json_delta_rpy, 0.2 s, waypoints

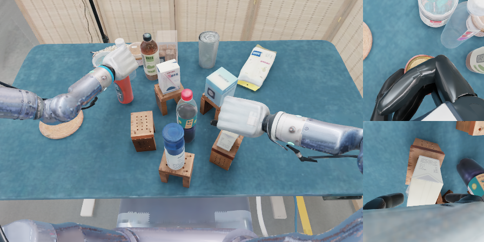R 323 -124 188, 25 -6 -97, 25 97 0, 61, tips -13 89 123, -24 140 140, -27 79 86, -39 82 70, -56 79 65. L 549 231 146, 32 35 -88, 71 -70 -2, 56, tips 11 91 121, 28 138 140, 30 80 88, 41 82 68, 57 79 64. Camera -3 -5 712, 54 3 -84, 3 -100 -2

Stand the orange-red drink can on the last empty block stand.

{"right": {"position": {"x": 8.1, "y": -10.3, "z": 21.2}, "rotation": {"roll": -0.1, "pitch": 0.0, "yaw": 0.1}, "grip": 0.66, "index": {"index_x": 0.0, "index_y": -0.2, "index_z": 0.0}}, "left": {"position": {"x": -16.3, "y": -15.8, "z": 49.4}, "rotation": {"roll": 1.0, "pitch": 1.0, "yaw": -4.6}, "grip": 0.11, "thumb": {"thumb_x": 0.0, "thumb_y": 0.0, "thumb_z": 0.1}, "index": {"index_x": 0.0, "index_y": -0.3, "index_z": 0.0}}}
